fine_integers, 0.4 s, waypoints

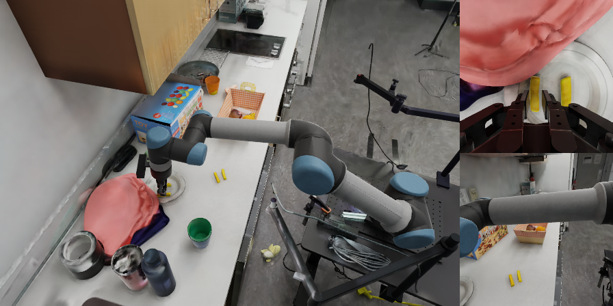R 751 477 232, 8 6 -100, 64 -77 0, 19. Camera 141 890 1188, 39 -55 -73, -81 -58 0
75138,47658,23154,-29213,-10607,-1461,1864

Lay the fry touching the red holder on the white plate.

75161,47684,26711,-29195,-10600,-1519,2972
